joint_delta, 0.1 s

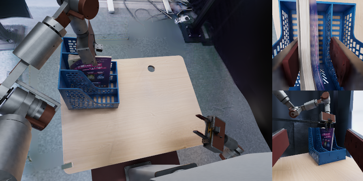R joints 70 -84 -83 -68 127 90 -134, 209 -202 226, 47 81 34, 87 -50 0, 70. L joints -135 -85 135 -73 -50 100 49, 562 207 249, -13 -24 -96, -99 10 11, 29. Camera 134 250 923, 35 -27 -90, -21 -96 20

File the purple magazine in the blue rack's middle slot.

R500500500500500500500501 L481505492490485523493514
